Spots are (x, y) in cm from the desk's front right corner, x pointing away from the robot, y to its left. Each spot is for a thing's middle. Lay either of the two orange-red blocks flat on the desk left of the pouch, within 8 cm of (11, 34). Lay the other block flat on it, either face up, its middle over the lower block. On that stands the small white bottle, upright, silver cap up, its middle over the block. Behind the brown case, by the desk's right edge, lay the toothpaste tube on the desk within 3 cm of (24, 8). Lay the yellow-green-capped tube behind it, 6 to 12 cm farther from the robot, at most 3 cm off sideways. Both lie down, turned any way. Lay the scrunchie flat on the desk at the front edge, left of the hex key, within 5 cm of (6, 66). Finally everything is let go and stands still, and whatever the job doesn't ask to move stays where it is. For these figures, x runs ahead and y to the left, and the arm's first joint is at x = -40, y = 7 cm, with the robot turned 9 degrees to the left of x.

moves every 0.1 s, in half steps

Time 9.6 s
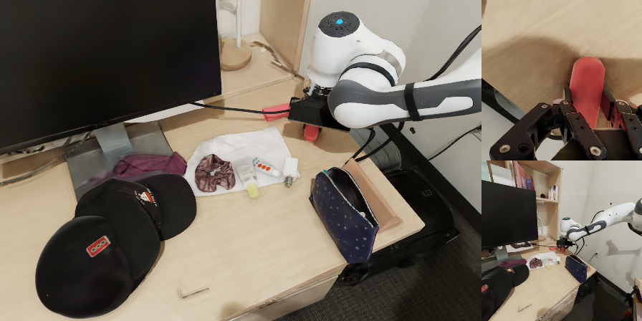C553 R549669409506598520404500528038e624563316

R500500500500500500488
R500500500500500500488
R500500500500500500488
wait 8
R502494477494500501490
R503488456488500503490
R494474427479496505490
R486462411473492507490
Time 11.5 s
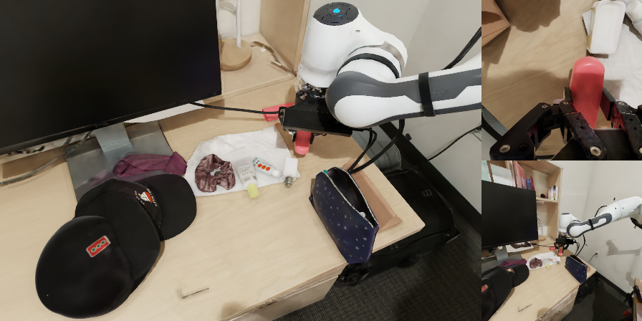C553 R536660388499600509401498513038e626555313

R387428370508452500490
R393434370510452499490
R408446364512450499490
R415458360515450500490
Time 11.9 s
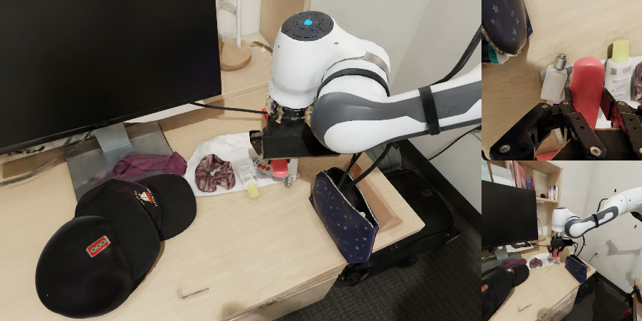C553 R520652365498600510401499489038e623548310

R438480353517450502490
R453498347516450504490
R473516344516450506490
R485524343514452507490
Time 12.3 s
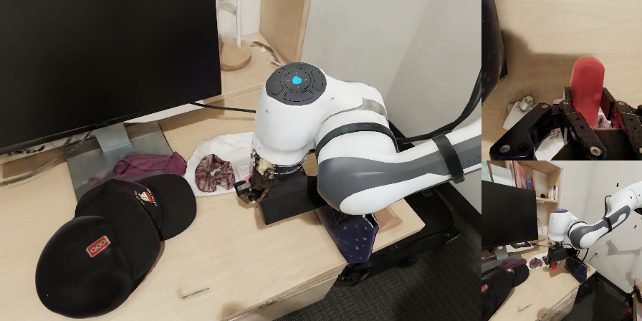C553 R513655340496599513407501464038e622542306

R491528368513464509490
R492530393513474509490
R487528439511486510490
R482530478509494510490
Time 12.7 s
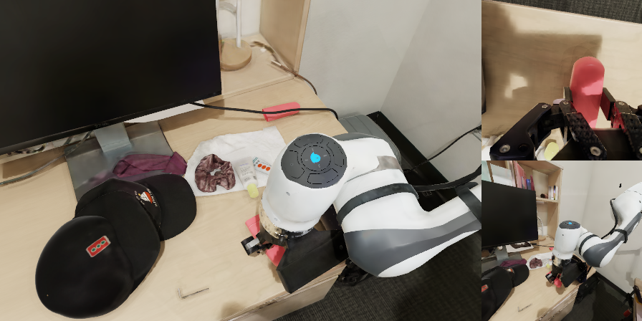C553 R515663321494599514413502450038e622540305

R477526506507500511490
R469522516507500511490
R463514516505502511490
R457508511505500511490
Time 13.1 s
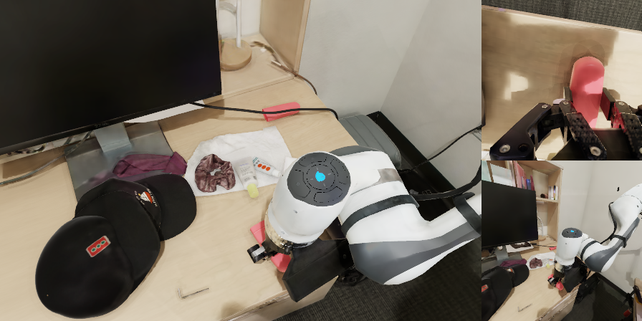C553 R518669322495599516413503450038e621541305

R453506510503502512490
R453508510503500512490
R455506509503502512490
R457506509501502512490
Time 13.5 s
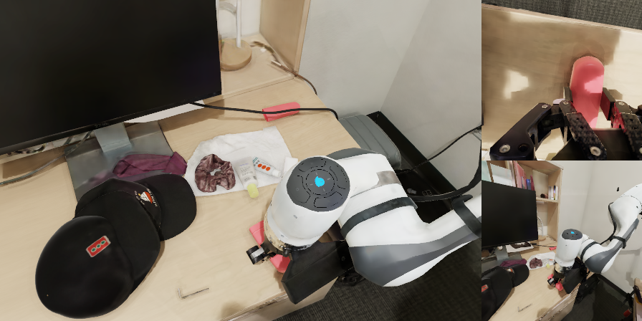C553 R517669322494598517413504450038e620541306

R457506509501502510490
R459506508501500510490
R459506508501500510490
R459506508501500510490
R459506508501500510490
R459506508501500510490
R480502503499500504490
R502498500500500500490
R502498500500500500518
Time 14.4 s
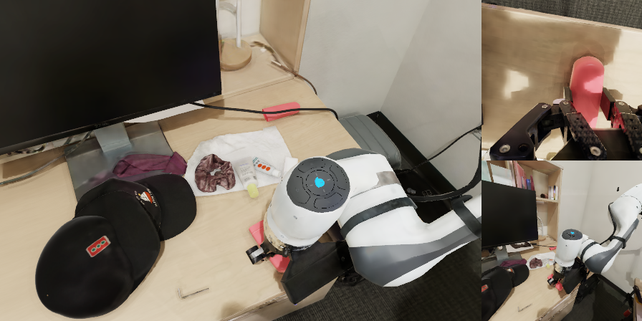C553 R517669322494598518413504450038e620541306

R502498500500500500518
R500498498500500500518
R490492502501500504509
R481486507
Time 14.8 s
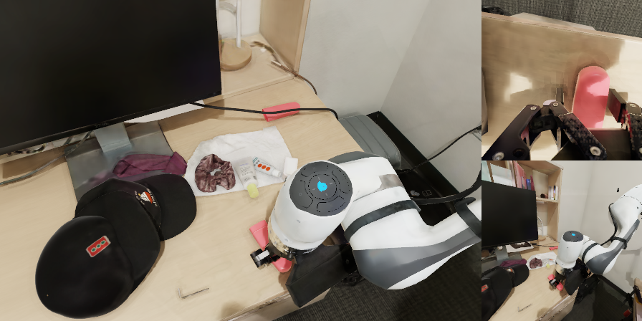C553 R520671321496598517413505450056e621541306

R481486507
R481486507
R483488506
R489492505
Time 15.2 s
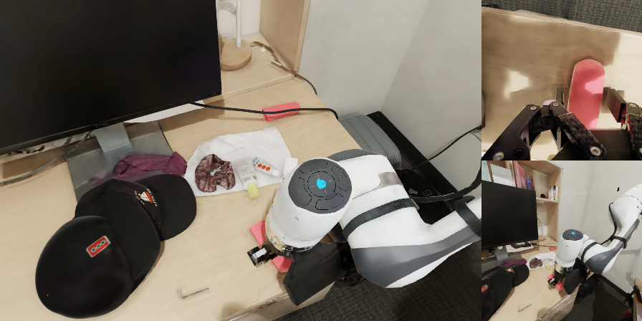C553 R518669321494598517413504450056e620541305

R495498503
hold
R500478500
R501456498
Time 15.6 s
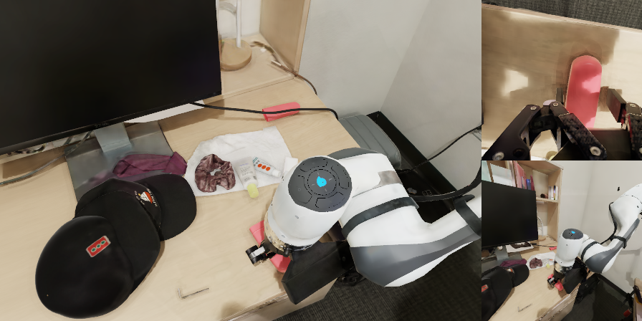C553 R516668322493598518413503450056e621541305

R504438517
R511432534
R518446580503498497492
R517460617505498497492
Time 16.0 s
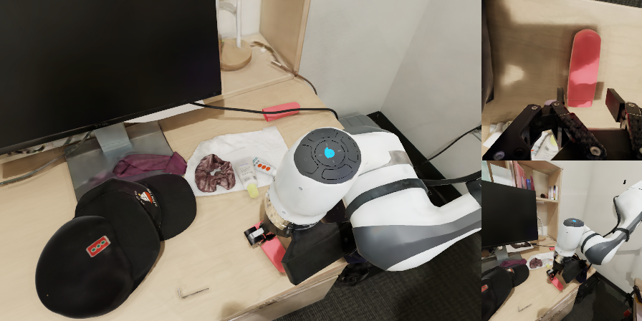C553 R516658329491598520413502451051e624538303

R515474651506498499487
R513482666504496501494
R514492672502496501489
R513500672499496504494
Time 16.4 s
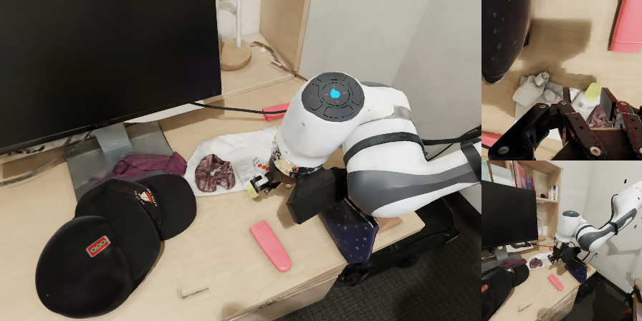C553 R519652354490596527413505451039e627539304

R512508670497496505487
R512514670498496507492
R516518671498496507487
R518522671498496507494
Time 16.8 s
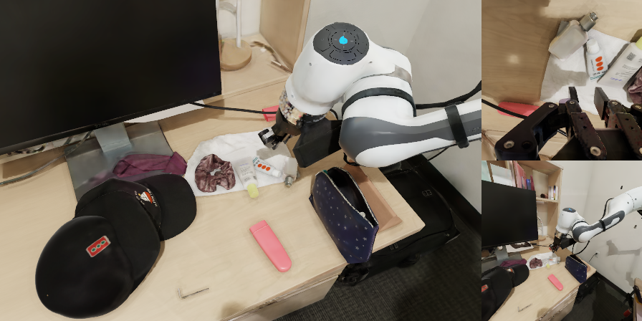C553 R522648381487594531413504450024e629546309

R521526672498496507489
R523532672498496507494
R525536671498496507487
R527542671498496507493
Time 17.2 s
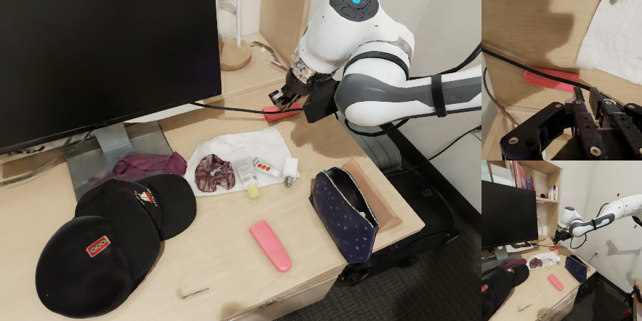C553 R528645408483592535414503449012e629556313

R531546663498496507488
R534552659497496505495
R530556628495496503493
R526562603492498502500
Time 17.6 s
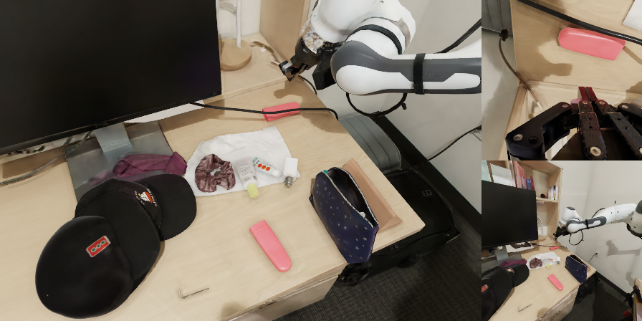C553 R533643431478590539414501448002e625567317

R515564558492498500500
R507564527489498499500
R503562503489498497500
R503558495488498495500
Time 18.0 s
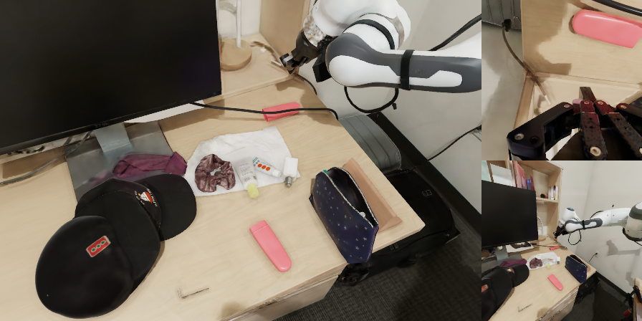C553 R533644437477589540414501448000e621573319

R506556490488498495500
R510558489486498495500
R508552490489500497500
R505538495494500500500
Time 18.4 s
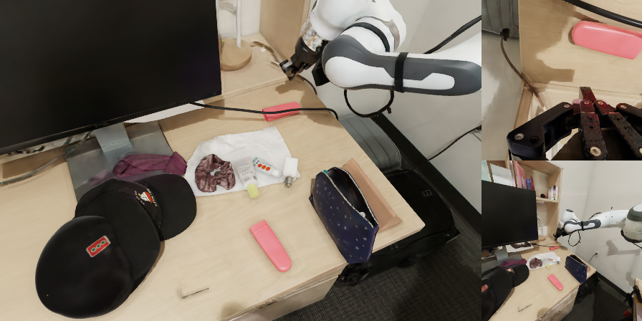C553 R534650436478591535415500448000e619575319

R502518500
hold
R500492502
R500490500
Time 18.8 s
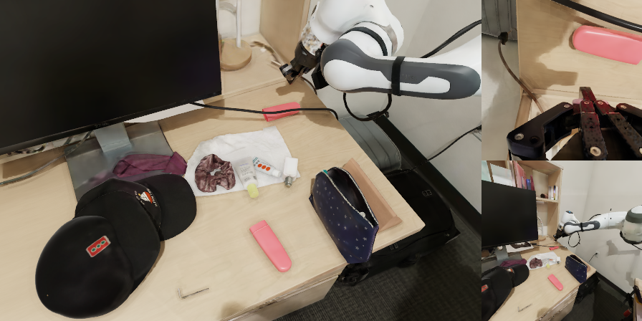C553 R534652436478591535415499448000e619577319

R500492498
R501494496
R501494498
R503494497
R503494497
R503496495
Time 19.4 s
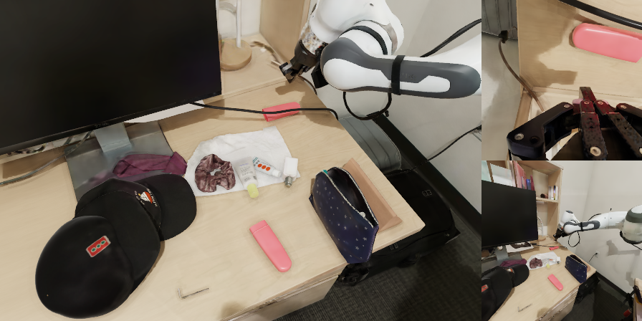C553 R534651437478591535415499448000e619577319

R503498495
R503502495
R503504495
R505504497
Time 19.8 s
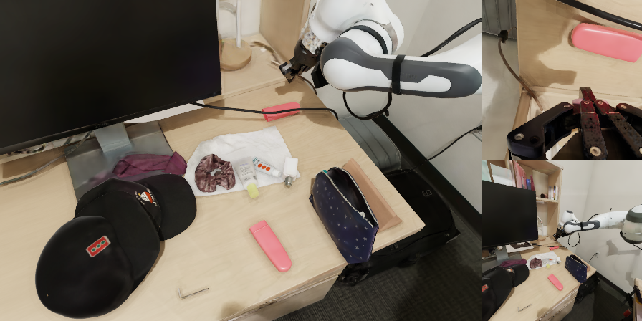C553 R534651436478591535415500447000e619577319

R503502497
hold
hold
hold
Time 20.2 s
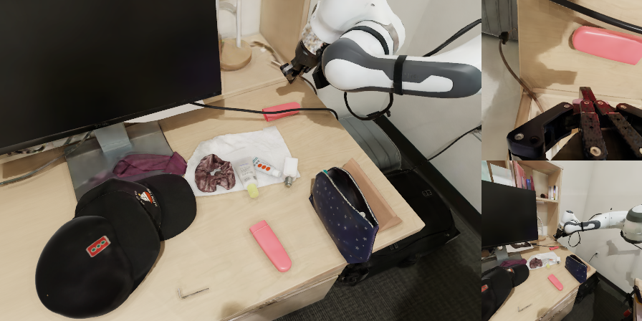C553 R534651436478591534415500447000e620576319

hold
hold
hold
hold
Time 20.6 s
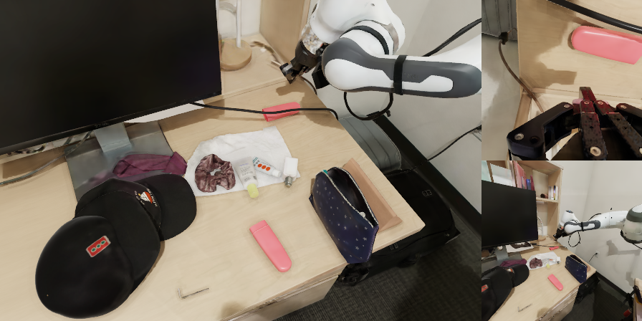C553 R534651436478591535415499448000e620576319

hold
R501520504
R499540504
R497564505
R493584504
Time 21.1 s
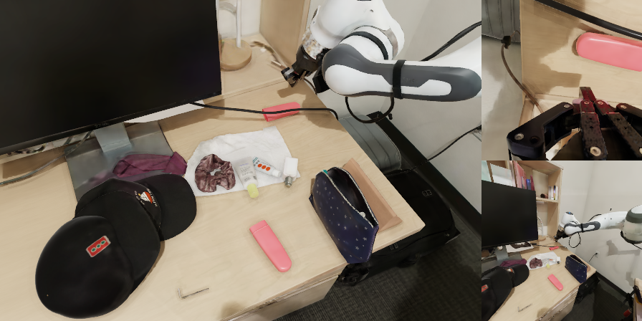C553 R536655436480592535415501448000e619577319

R487580505
R485570508
R486550512
R487536516
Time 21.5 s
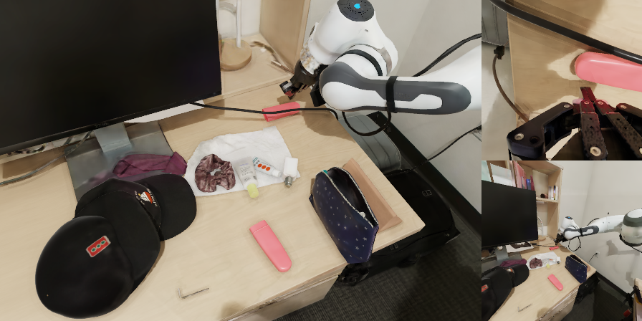C553 R536664434479592533415499448000e619581319

R490530517
R490528517
R490526517
R490522517
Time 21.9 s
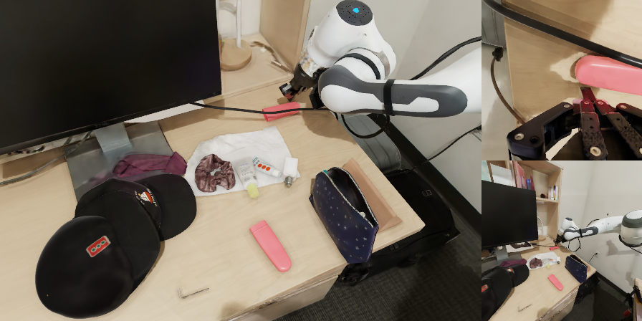C553 R535666434479592533414499448000e618583319

R489518515
R491516515
R494516501500500498500
R497516488495500495500
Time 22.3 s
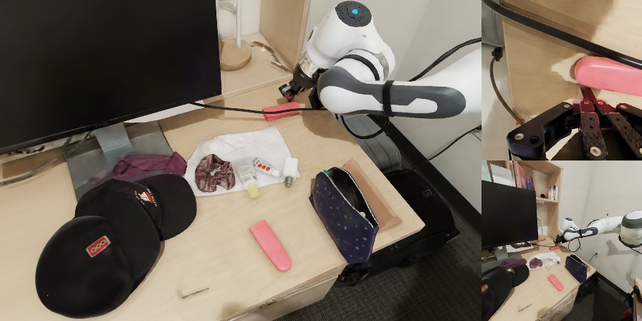C553 R535667434479592533415499448000e618583319

R498514474490500492500
R503512464485500489500
R503506456483500488500
R504500451481500488500
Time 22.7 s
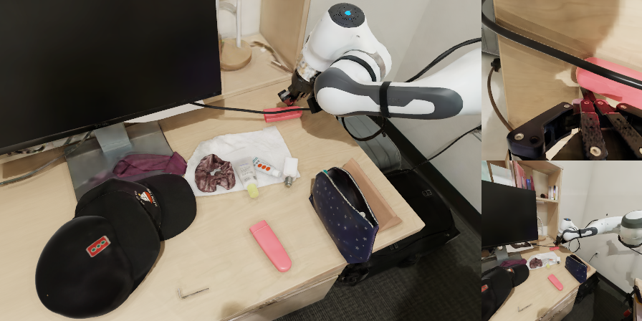C553 R536670430483594528415501448000e617583319

R503494448481500488500
R505492445479500489500
R503490456483500492500
R502490468488500495500
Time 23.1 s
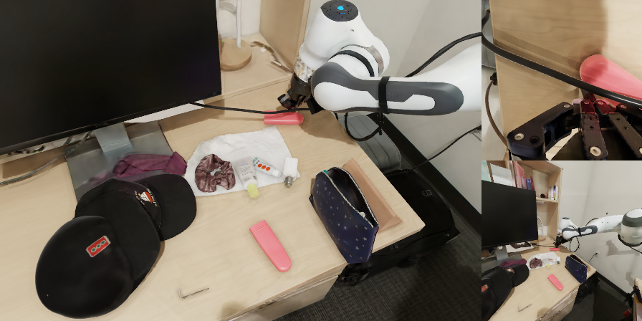C553 R536670425488597522415501448000e616581319

R501490479493500498500
R500492484
R500494484
R500492485
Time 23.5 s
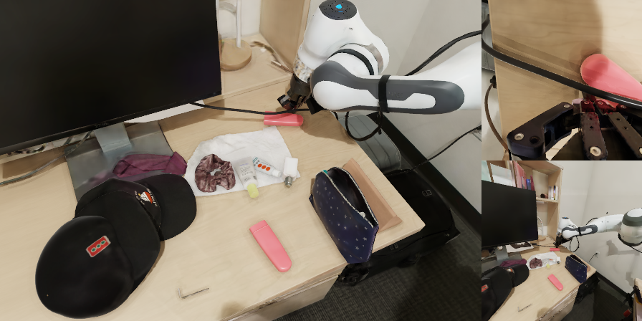C553 R536670424489597520415501448000e617580319

R501470489
R502448493
R506416492
R508394490
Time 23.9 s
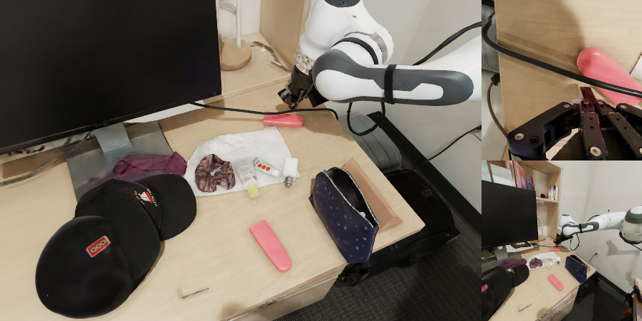C553 R536662423488598519415500448000e619576319

R519410479502490501514
R527436468505480503514
R544474452510462508539
R553498439514448513529
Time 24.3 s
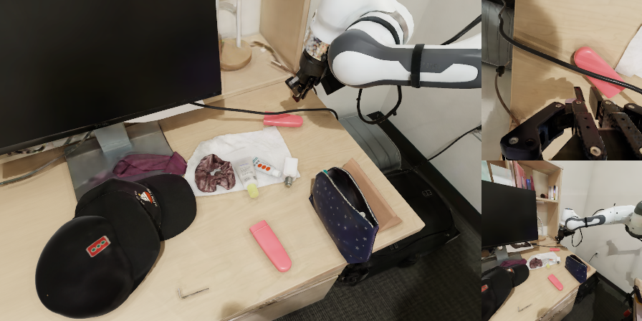C553 R539652418485597519420499440019e627568317

R551508442516444515540
R546506447518448514535
R524498465515462511526
R504488484514476507516
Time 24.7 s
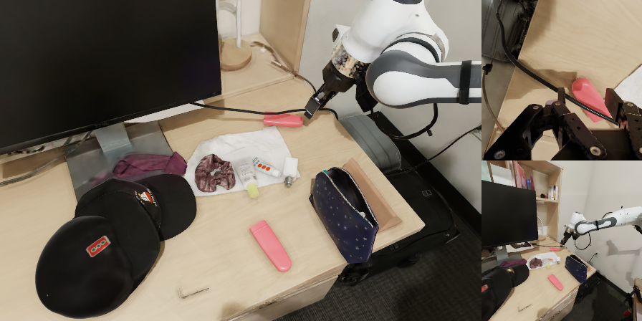C553 R548655409476595517434496425056e644565315

R490482501513486503507e509486494
R485478514513490503500
R486478520513492501500
R490478525513494501500
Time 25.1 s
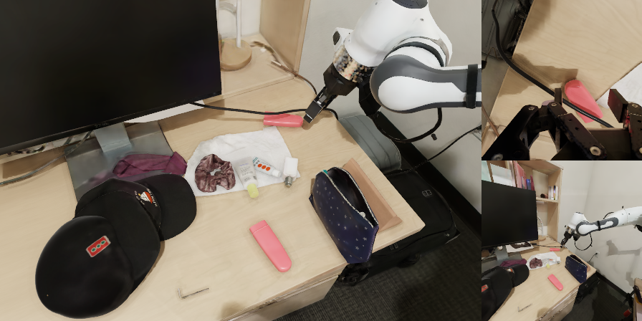C553 R547654408474595518437497423059e645565314

R496484524511496501500
R496492517506498500500
R499498513
R500504508
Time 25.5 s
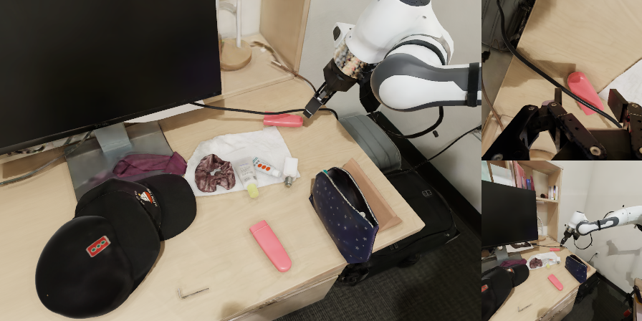C553 R546652409473594521438499422059e645564314

R500504508
R500504506
R499502504
hold
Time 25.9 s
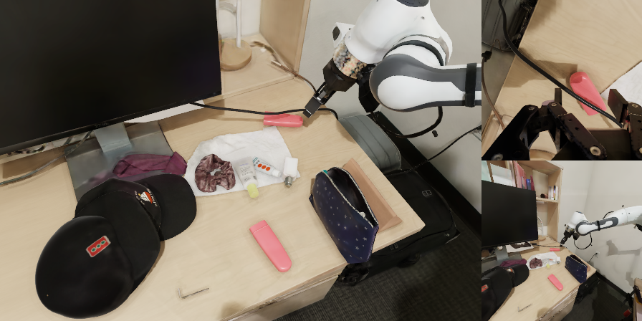C553 R546653410473594521438500422059e645564314

hold
hold
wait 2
R497520495500496500500
R491538490500492500500
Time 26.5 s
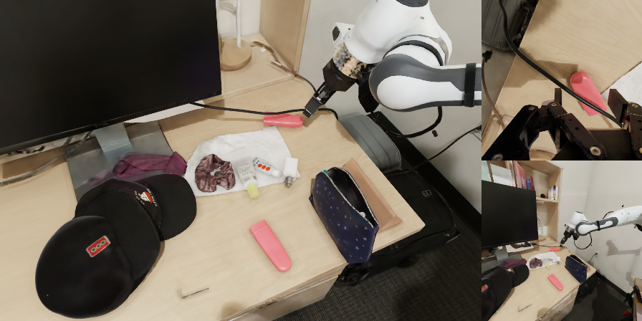C553 R546653410474594521438501421059e644564314

R483564492500490500500
R474584494499490502500
R469582502499494504500
R467572508500496506500
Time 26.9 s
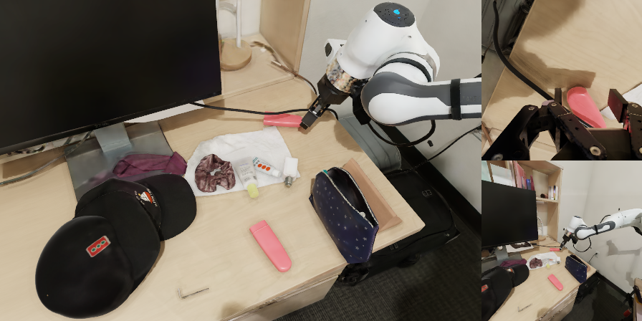C553 R545663409475595520441502419059e642568316

R467550515500498506500
R468532519500498506500
R466522521
R467518523
